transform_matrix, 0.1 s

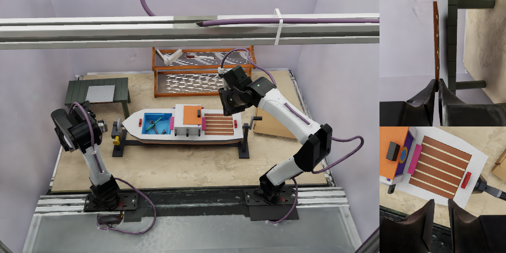R 232 -144 258, 60 23 -76, 34 -94 -2, 22. L 384 423 163, 87 -49 -8, -9 0 -100, 5. Camera -638 29 1172, 66 -2 -75, -4 -100 0
right matrix: 0.723 0.339 0.602 0.232 0.247 -0.941 0.233 -0.144 0.645 -0.020 -0.764 0.258; gripper: 0.022
left matrix: -0.484 -0.091 0.871 0.384 -0.874 0.004 -0.485 0.423 0.041 -0.996 -0.081 0.163; gripper: 0.005

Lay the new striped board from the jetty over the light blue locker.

right matrix: 0.723 0.339 0.601 0.231 0.247 -0.940 0.233 -0.144 0.645 -0.020 -0.764 0.257
left matrix: -0.478 -0.102 0.873 0.381 -0.877 -0.002 -0.480 0.423 0.051 -0.995 -0.089 0.156; gripper: 0.000
